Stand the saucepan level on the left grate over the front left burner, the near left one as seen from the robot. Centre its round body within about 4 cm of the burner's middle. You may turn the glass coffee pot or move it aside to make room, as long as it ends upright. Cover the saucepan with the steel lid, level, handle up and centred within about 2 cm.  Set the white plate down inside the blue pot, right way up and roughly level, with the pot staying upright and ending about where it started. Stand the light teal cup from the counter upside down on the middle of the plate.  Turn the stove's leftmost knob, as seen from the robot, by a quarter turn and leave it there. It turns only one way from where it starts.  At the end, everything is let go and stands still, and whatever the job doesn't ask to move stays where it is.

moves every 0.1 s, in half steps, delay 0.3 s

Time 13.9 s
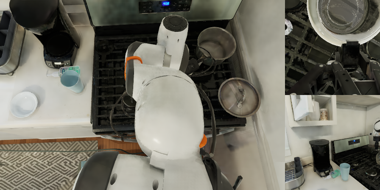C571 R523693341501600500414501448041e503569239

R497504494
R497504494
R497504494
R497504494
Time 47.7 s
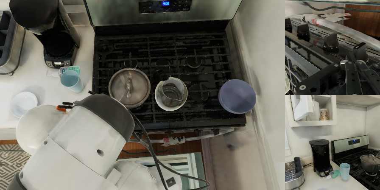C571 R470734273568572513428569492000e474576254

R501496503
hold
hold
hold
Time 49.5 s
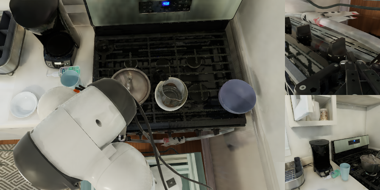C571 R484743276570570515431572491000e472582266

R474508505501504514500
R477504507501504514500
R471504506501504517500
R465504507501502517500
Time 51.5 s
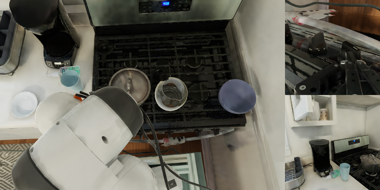C571 R471742276556582514418557493000e476578260

R504520498
R501522498
R498524499
R497520501
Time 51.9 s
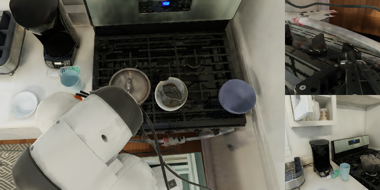C571 R472743276556581513419558493000e475578260

R496518502
R496516502
R495514504
R496514502
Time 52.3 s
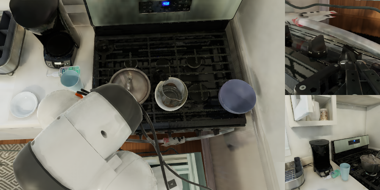C571 R472744275556582513419558492000e475579262

R495512501
R497510501
R499510502
R499508502
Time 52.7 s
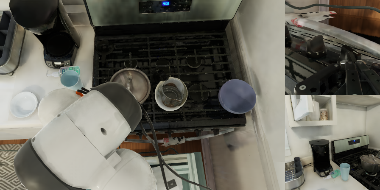C571 R472745275556582513418557493000e475580263

R499508502
R499508502
R501508503
R502508501
R502508501
R502508501
R499508502
R499510502
R499510502
R499510502
R502508501
R502508501
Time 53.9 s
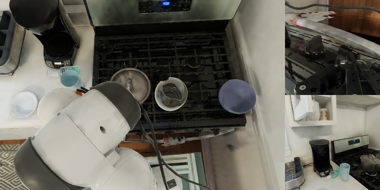C571 R471745275556582513418557493000e474580263

R502508501
R502508501
R503508502
R503506502
R503506502
R505504503
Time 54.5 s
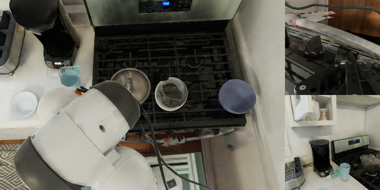C571 R471746275556582513418557493000e474581264

R506504501
R506504501
R506504501
R494486499
R483470497
R463440492
R445412491
R432404493501486494500
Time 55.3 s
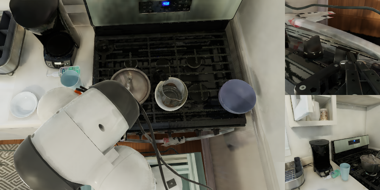C571 R470746275556582512418557494000e474580262

R426406496502474489500
R402414493501458487514
R377422488498448485500
R356428489495440485506
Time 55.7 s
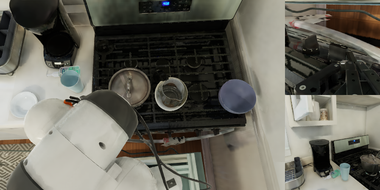C571 R460737273556582512418557491000e474577254

R343432491492436486500
R339438498490436485504
R338444502490434485507
R337452513490432485510
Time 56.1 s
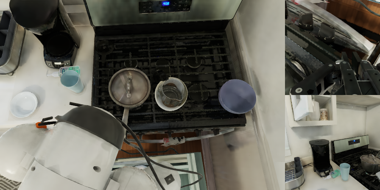C571 R442728273554580527425560472012e472575247

R335458519492432486505
R335462523494432487506
R333464527495434488500
R332466528497434489500
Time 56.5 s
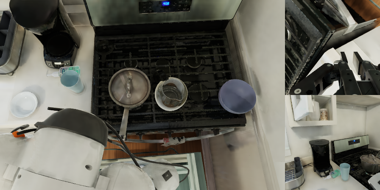C571 R417720274544579542440561448020e467577246

R333466531496436491500
R332470533498440492500
R332472536499444495500
R329484541499450497500
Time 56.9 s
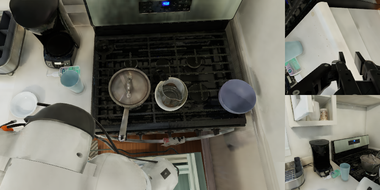C571 R392715279528579554462561431024e461580250

R327496544498454499500
R348520556498464499500
R368542566498474496500
R412556559497484494500
